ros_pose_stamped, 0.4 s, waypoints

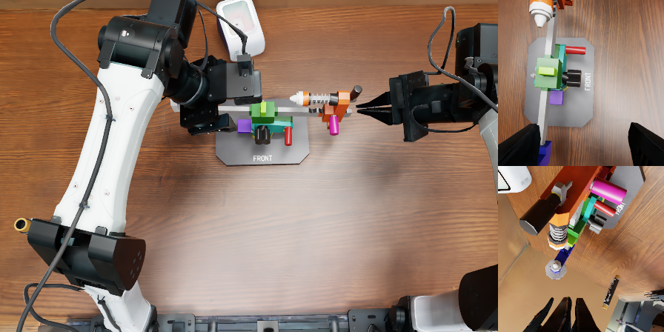R 356 -158 256, 26 71 -66, -87 -13 -48, 4. L 357 69 258, 5 -51 -86, -100 -3 -5, 60. Camera 49 44 896, 31 -1 -95, -2 -100 0
right_pose: {position: {x: 0.3559, y: -0.1579, z: 0.2561}, orientation: {x: -0.743, y: 0.525, z: 0.110, w: 0.400}}
right_gripper: {position: 0.0038}
left_pose: {position: {x: 0.3565, y: 0.0694, z: 0.2581}, orientation: {x: 0.687, y: -0.677, z: 0.203, w: 0.167}}
left_gripper: {position: 0.0602}

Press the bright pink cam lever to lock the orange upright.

right_pose: {position: {x: 0.3521, y: -0.1531, z: 0.2324}, orientation: {x: -0.815, y: 0.467, z: 0.027, w: 0.342}}
right_gripper: {position: 0.0035}
left_pose: {position: {x: 0.3432, y: 0.1343, z: 0.2327}, orientation: {x: 0.728, y: -0.670, z: 0.122, w: 0.074}}
left_gripper: {position: 0.0606}
